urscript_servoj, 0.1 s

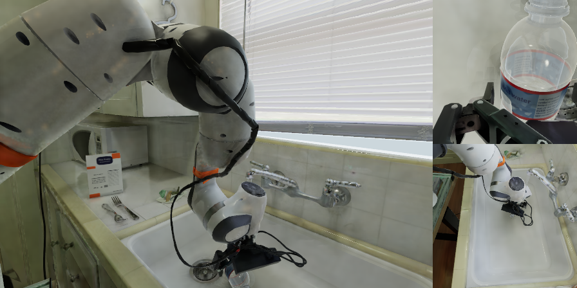R joints -16 51 21 -120 2 173 -79, 551 111 24, 7 28 -96, -96 29 1, 84. Camera 130 -351 567, 59 79 -18, 80 -60 1
servoj([-0.2705, 0.8870, 0.3585, -2.0918, 0.0330, 3.0169, -1.3748])
rq_move(0)

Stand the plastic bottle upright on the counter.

servoj([-0.2650, 0.9091, 0.3554, -2.0798, 0.0311, 3.0413, -1.3609])
rq_move(123)
